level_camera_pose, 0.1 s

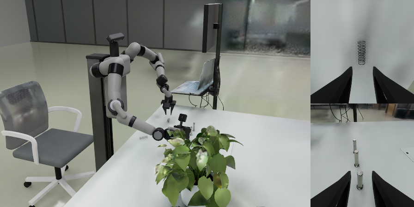R 195 746 1574, 49 22 84, 86 -2 -50, 34. L 95 769 1899, 0 100 0, -98 0 19, 33. Camera 828, 0 34 94, 100 0 0
R549686644549522584586498450034 L524692725500600500402500519033

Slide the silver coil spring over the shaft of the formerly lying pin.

R544679644552510585585499447034 L524692725500600500402500519034
